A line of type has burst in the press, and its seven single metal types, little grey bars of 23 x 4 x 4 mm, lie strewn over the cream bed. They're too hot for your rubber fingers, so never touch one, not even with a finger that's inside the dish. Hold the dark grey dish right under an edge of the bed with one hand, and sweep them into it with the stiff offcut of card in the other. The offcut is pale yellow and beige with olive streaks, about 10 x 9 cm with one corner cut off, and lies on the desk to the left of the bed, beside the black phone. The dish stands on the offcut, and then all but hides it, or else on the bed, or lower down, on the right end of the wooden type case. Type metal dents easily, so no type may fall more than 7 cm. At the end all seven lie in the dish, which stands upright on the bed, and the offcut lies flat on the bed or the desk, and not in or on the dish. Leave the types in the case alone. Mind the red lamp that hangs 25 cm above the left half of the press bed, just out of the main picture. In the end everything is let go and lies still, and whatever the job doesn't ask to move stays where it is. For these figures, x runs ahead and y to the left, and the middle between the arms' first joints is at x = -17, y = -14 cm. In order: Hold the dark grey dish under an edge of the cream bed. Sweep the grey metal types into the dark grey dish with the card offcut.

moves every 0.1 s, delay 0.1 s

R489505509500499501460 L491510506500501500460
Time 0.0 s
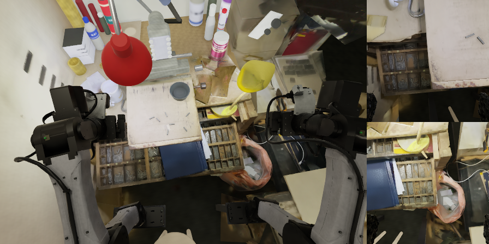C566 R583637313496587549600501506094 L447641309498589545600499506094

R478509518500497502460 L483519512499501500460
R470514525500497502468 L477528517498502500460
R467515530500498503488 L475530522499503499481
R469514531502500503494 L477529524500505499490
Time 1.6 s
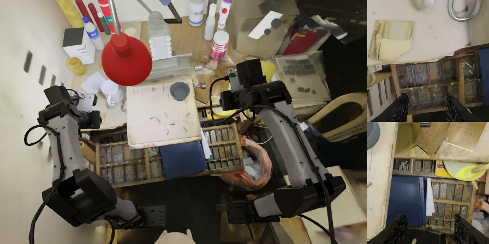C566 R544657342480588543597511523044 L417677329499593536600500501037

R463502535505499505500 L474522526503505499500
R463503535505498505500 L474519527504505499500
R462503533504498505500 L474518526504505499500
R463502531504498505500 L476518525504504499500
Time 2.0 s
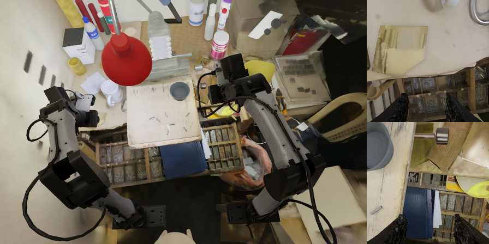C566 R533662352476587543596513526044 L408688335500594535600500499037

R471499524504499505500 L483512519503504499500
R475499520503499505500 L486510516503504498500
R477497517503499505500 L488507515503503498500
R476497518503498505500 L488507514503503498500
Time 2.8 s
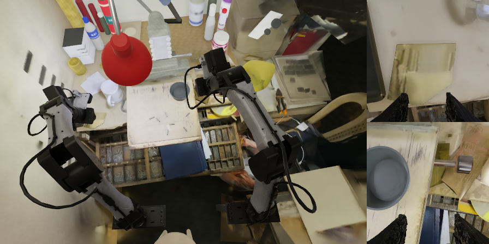C566 R523666362473586544595514529044 L400697342500594534600501496037

R483497509501499505500 L494504508502502497500
R482498509501499505500 L495505508502502497500
R483499506500498504500 L496505507502502497500
R484498505501498504500 L497503506502502497500
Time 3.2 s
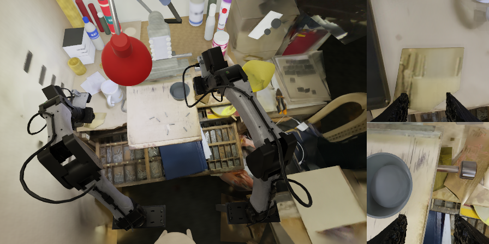C566 R521667364473585544594515530044 L398698343500594534600501496037

R486496503501498504500 L498501505502502497500
R488496502501499504500 L498499504503502497500
R489496502501499504500 L499499504503502497500
R489496502501499504500 L499499504502502497500
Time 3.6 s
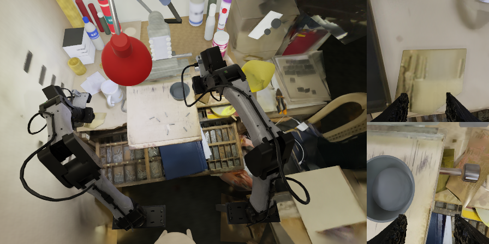C566 R520667365472585544594515530044 L397699344500594534600502495037

R489496502501499503500 L500499503502502497500
R490496502501499503500 L501500503501501497500
R493497502 L502501500
R497498502 L502501499
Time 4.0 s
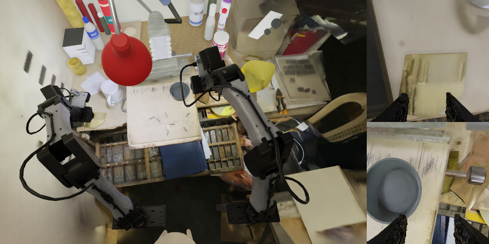C566 R518666365469584545593518531044 L396698345502593537600500494037

L503501498
L502501497
L502501497
L501501498
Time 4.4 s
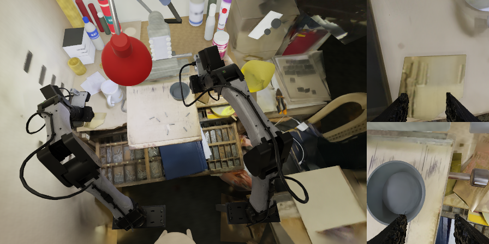C566 R517666365469584545593518531044 L397698345503593537600499494037

hold
hold
hold
hold
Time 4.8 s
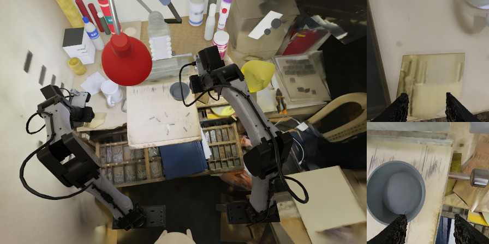C566 R517666365469584545593518531044 L397699345503593536600499494037

hold
R497509504 L501508512506495501500
R493517507 L503515525512491501500
R490524511 L505523535517487501500
R488527511 L505522543521485501500
R488526510 L504516545521488502500
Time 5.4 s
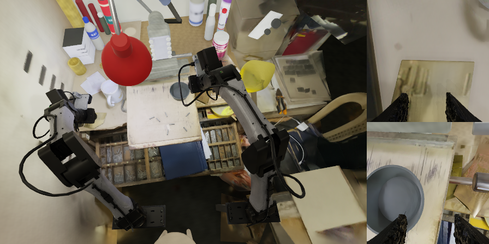C566 R516671368469584545593518531044 L398707348500591542600498504037

R489524509 L501514542518491502500
R491521508 L498516530513494502500
R493518507 L499521519508496501500
R495514504 L503519507505498500500
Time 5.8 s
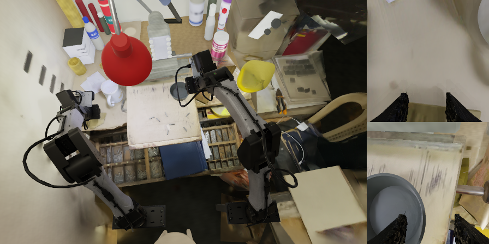C566 R513677371468584545593519531044 L396710358494584554599500510036

R496510502 L507517498
R497506500 L508516486
R498505499 L509516477
R498506499499500499475 L511515470496499498500
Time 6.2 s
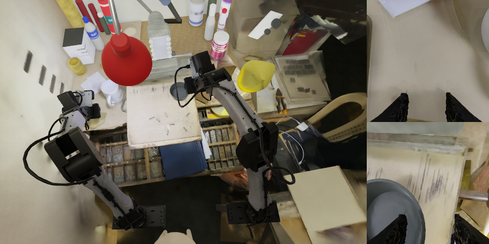C566 R512678372468583545593519531044 L396710360493579560599502510036

R499506499499500499475 L511515464494499497500
R499506499499500499468 L510514459493499497500
R500504499500501499481 L509514457493499497500
R501502499500501499495 L508514462493499497500
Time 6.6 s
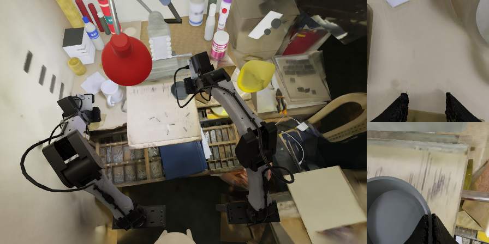C566 R511679372468584545593519532006 L397710354493578562600502510036

R501502499500501499495 L508514467493499497500
R502502499499500499495 L508503472494504500500
R503502499 L508491472495510503500
R503495499 L508487466497513509540
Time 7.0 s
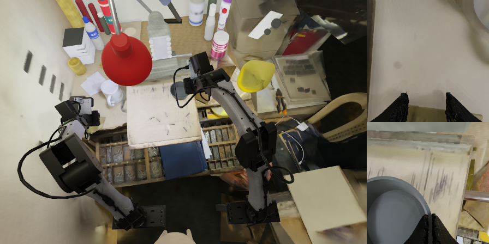C566 R511679372468583545593519532006 L397709350494579561600502507036

R502488499 L507483463500515514540
R502482499 L508483460504517518539
R502476499 L506482464507518522519
R504481497 L502482466510518524510
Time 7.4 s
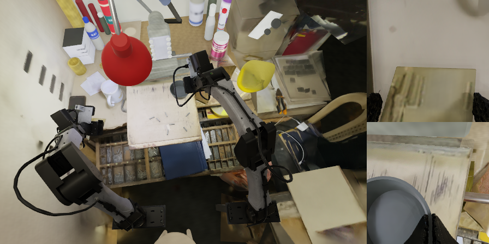C566 R511677372467583545593519532006 L399708338494580559599511495089

R504489496 L498478470513518527500
R505497495498500498495 L497478473514519528500
R504497496 L496475478516519529500
R504496497 L495475489515519531500
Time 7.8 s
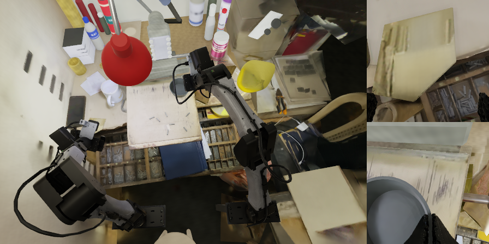C566 R511674372467583545593519532006 L400709322490575565593531479093

R504496497 L496478496513518532500
R503495498 L497481503512517533500
R502494499 L497483504511515533500
R501495500 L495483505511514534500
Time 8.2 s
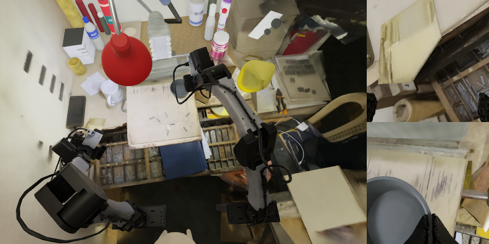C566 R511674372468584544593519531006 L401710319484569571579552468093

R501498500 L493483507511513534500
L491484509510512534500
L491488511508512534500
L491491518506510532500
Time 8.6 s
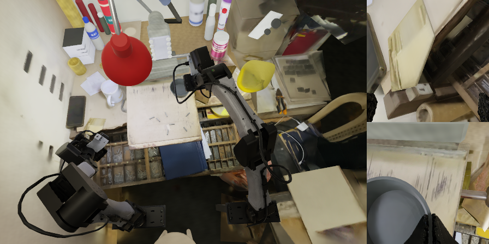C566 R511673372468584544593519531006 L399710320477559578558572462093

L491489523504508530500
L491486523504505527500
L490483522504503524500
L487481520505501521500
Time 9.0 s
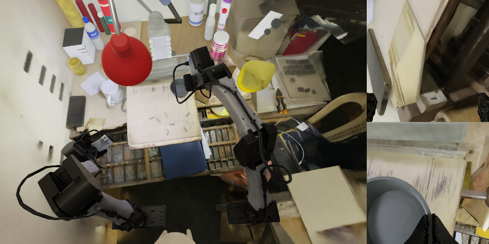C566 R511673372468584544593519531006 L399712325474554580539582457093

L486480519505500519500
L487480518505499517500
L489481516504499515500
L490482515504499514500
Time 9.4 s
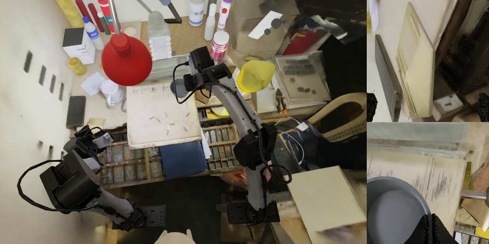C566 R511673372468584544593519531006 L397711329470551580529585457093

L491483514504499514500
L492484513504499512500
L493484510505499510500
L494484508505498509500
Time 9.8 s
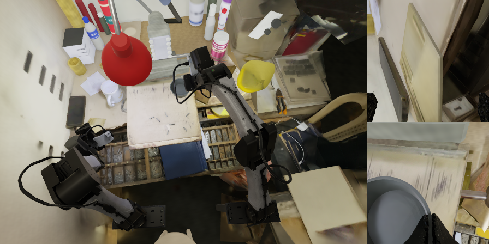C566 R511673372468584544593518531006 L396711331468550581524586456093

L494484507505498508500
R500498500 L494484506505498507500
R500497501 L495485506505498507500
R500497501 L496486505504498506500
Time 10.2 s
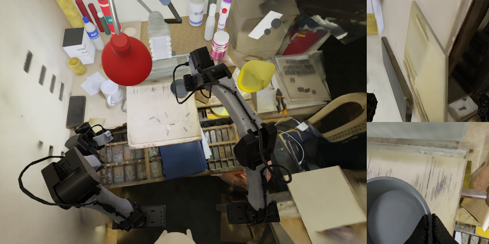C566 R511674371469584544593518531006 L395710332466548581522588457093

R500497501 L497489504503499504500
R499497500 L498493501502499502500
R499497500 L499495500
R499497500 L499497500
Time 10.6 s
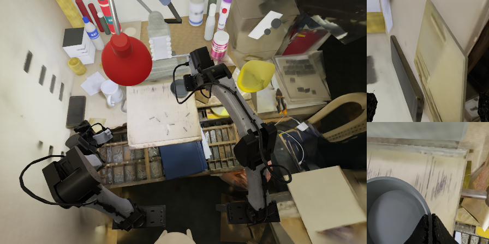C566 R511674371469584544593518531006 L394708333464545582518589459093

R500498501 L500498499
R500497501
R500498501
R500497500
R500498500
R500498500
R499498500
R500498500
R500498501
R500498501
R499498500
R499498500
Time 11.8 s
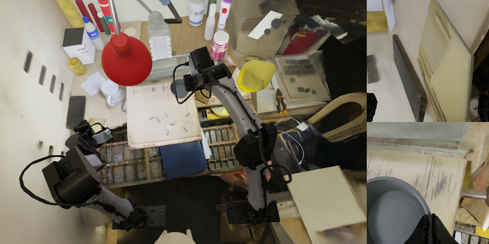C566 R511674371469584544593518531006 L394707333463544582518590460093

R500498500 L502501500
R500498501 L502502499
R500498501 L502502499
R511498490500503500495 L501502499500503499500
R522498480500505500495 L501503500500505499500
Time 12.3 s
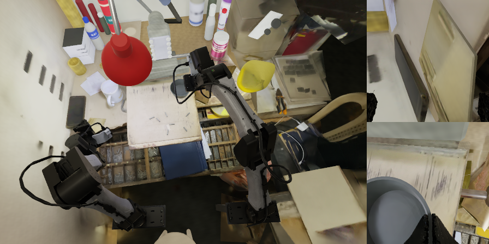C566 R512674371469584544593518531006 L394707333463543582518590460094

R531498471500506500495 L502503501499508499500
R524495482502506501495 L500503501499508500500
R526496487503507502495 L499503501499509500500
R527502486502508502495 L498501503500510501500
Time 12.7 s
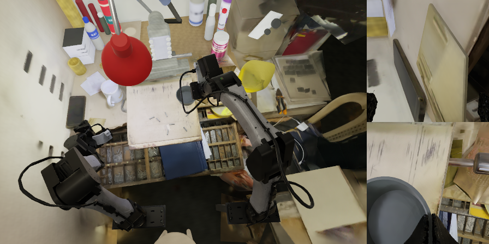C566 R519672361470585544594518529006 L395707333468544584517590459094

R533509477500509501495 L497500504500511501500
R526506483500508501495 L497500505500509501500
R526502484502508501495 L498500505499507501463
R527502483502509501495 L499500504499505500463
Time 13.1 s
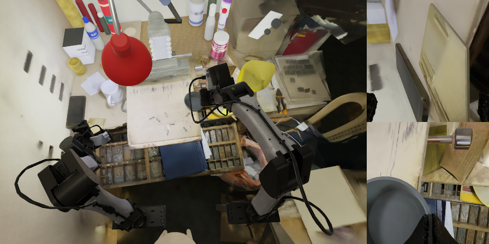C566 R528671353473584547595518524006 L395706333474544586514590459077

R534507475500510501495 L498497504499504500480
R527506483499508501495 L497496504
R527505483500508501495 L496492504501502502462
R528507481500508501495 L495490504501502502462
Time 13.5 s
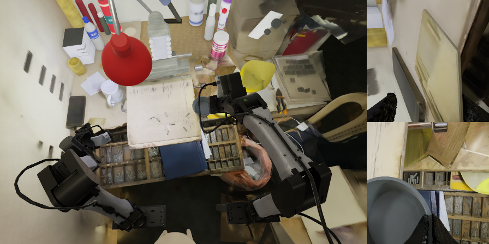C566 R537670346475583550597518518006 L396708333476546586515589457040

R534511472498509500495 L495489504501502502480
R527508480498508500495 L495490504501502502500
R525511482499508500495 L495491504501502502480
R527521479498507500495 L495491504501502502480
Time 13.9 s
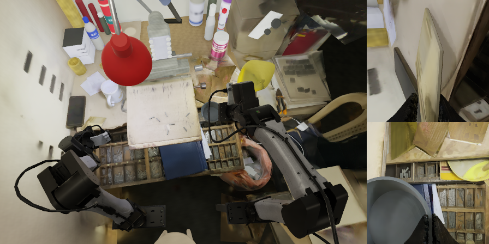C566 R544670339478582552597518513006 L396706333476546586515589457013

R526525480496507500495 L495491505501502502494
R518532489497504500495 L498506499497501499500
R506539499499500500495 L497503500
R502538501 L496501501
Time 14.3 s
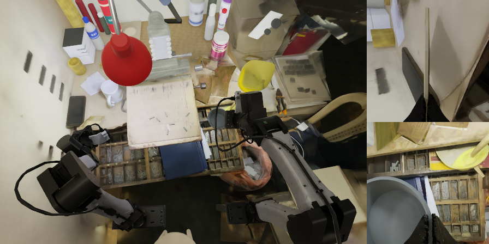C566 R551676333481583552598518508006 L395703334476543587513590459003

R499541503499497501495 L496500501
R495541508500496501495 L496498501
R495538506499496501495 L496498501
R484534505497492501495 L499486495499498493498
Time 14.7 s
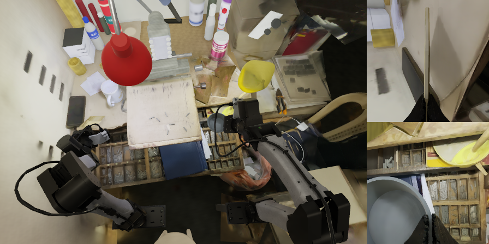C566 R552685333481583553598516510006 L395703334476543587513590459003

R474526505498488502495 L501474490500495486498
R461520505498484502495 L503463486501492479498
R451517503497481502495 L504461485502491475498
R461512502497485502495 L507467484501491471498
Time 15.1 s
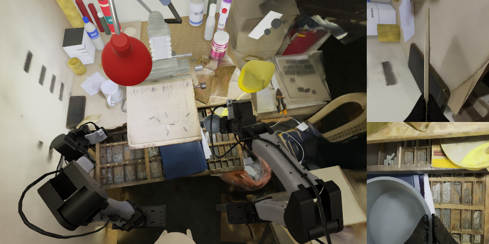C566 R547690334477583551597515518006 L396694330475545586524589461003

R474506505498490503495 L509470485500491469498
R487505505499495503495 L514473485500491468498
R490508503498496502495 L519475486500491468498
R491509502497497502495 L529480486500491468498
